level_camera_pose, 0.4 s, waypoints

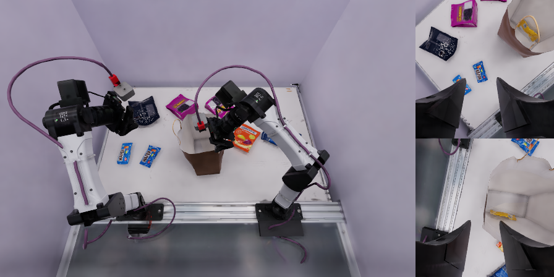R 27 654 347, -62 76 -19, -27 2 96, 49. L -264 585 402, 48 63 61, 75 7 -66, 53. Camera 969, 0 87 49, 100 -1 0
R507663337438576481473502596049 L434646351548563561575507434053

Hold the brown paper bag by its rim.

R501684335428569490489503599049
